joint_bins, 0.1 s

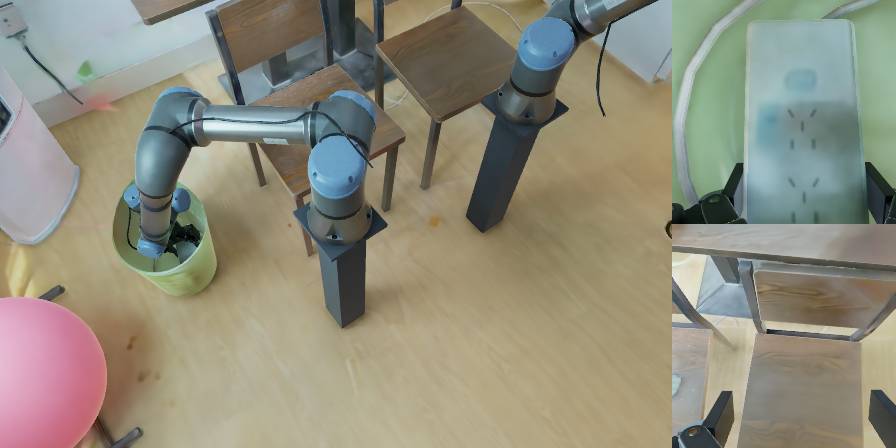R joints -72 -54 -113 -77 83 14, 370 -352 566, 45 1 -89, 3 -100 0, 88. L joints -45 -187 -64 -38 95 -114, 477 613 -380, -28 -16 -94, 35 90 -26, 75. Camera -583 668 1289, 44 -27 -86, -57 -82 -4

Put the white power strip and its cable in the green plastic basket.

128 128 128 128 128 128 255 128 128 128 128 128 128 100
